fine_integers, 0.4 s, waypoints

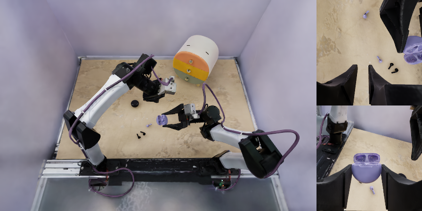R 174 -23 224, -12 98 13, 97 9 24, 49. L 268 12 256, 2 -62 -78, -99 9 -11, 20. Camera -156 15 951, 49 -1 -87, 0 -100 1
17373,-2251,22425,-9066,-13181,-13614,4917,26764,1171,25604,17310,-19763,7139,1984

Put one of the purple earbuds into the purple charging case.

17369,-2251,22401,-9078,-13179,-13599,745,31173,-5410,11629,10556,-18601,5782,3379
